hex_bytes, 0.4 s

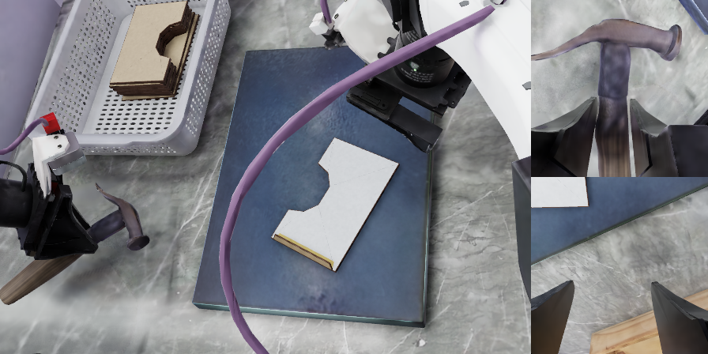R 19 585 374, -22 96 19, 56 -3 83, 72. L -446 627 303, 55 82 16, 55 -21 -81, 30. Camera 717, -26 84 47, 95 30 0

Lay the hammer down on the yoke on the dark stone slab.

5F78AE6EF80180A8002829A29568FA87081D72EFFF
